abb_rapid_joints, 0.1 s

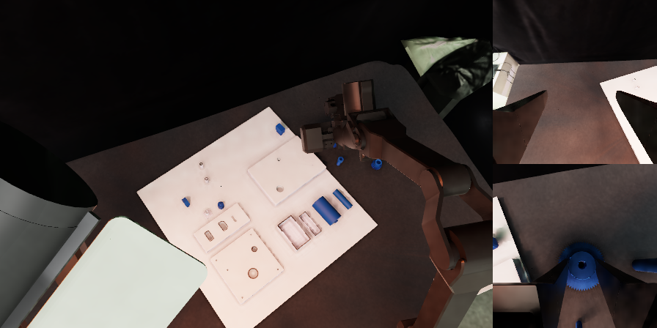R joints -11 117 73 -15 0 0, 474 -347 27, 51 -10 -85, -20 -98 0, 30. L joints -1 71 73 -44 0 1, 354 242 279, 74 -2 -67, -4 -100 -1, 86. Camera 151 -6 778, 39 -14 -91, -36 -93 -1
T_ROB_R: MoveAbsJ [-11.5,116.6,73.4,-15.0,0.0,0.0], vmax, fine, tool0;
T_ROB_R: g_MoveTo 29.5;
T_ROB_L: MoveAbsJ [-1.3,70.8,73.2,-44.3,0.1,1.0], vmax, fine, tool0;
T_ROB_L: g_MoveTo 86.0;

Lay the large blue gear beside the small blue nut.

T_ROB_R: MoveAbsJ [-11.4,116.9,73.2,-14.7,0.3,0.5], vmax, fine, tool0;
T_ROB_R: g_MoveTo 18.9;
